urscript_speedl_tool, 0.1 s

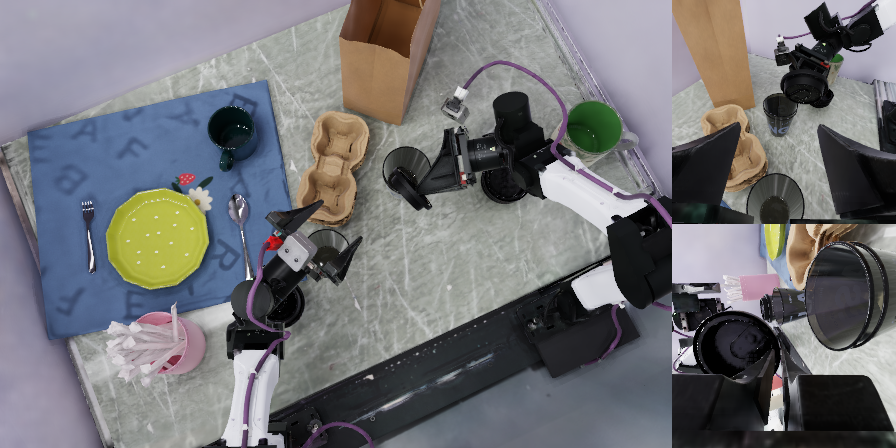R 143 1154 321, -94 32 -9, 30 94 13, 9. L -7 1074 236, 68 -8 73, 72 -6 -69, 86. Camera 1309, -1 98 21, 100 1 0

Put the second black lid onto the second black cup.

speedl(in_tool([-0.010, -0.014, 0.063, 0.27, -0.04, 0.16]), a=5) # right
rq_move(238) # right
speedl(in_tool([-0.066, 0.015, 0.061, -0.19, 0.02, -0.03]), a=5) # left
rq_move(1) # left
